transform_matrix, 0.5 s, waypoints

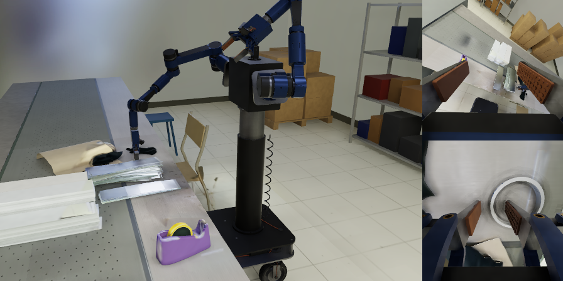R 581 -258 21, 0 0 -100, 1 100 0, 40. L 289 488 699, 76 -6 -64, 29 -86 43, 75. Base. Head 0 47. Camera 784 1813 874, -29 -89 -34, -95 31 0
right matrix: -1.000 0.010 -0.001 0.581 0.010 1.000 0.003 -0.258 0.001 0.003 -1.000 0.021; gripper: 0.040
left matrix: 0.578 0.286 0.765 0.289 0.510 -0.858 -0.065 0.488 0.637 0.427 -0.641 0.699; gripper: 0.075
base: 0.000 0.000 0.000
head: -0.001 0.814

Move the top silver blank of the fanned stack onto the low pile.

right matrix: -1.000 0.010 -0.001 0.581 0.010 1.000 0.004 -0.258 0.001 0.004 -1.000 0.019; gripper: 0.000
left matrix: 0.577 0.286 0.765 0.289 0.511 -0.857 -0.065 0.488 0.637 0.428 -0.641 0.699
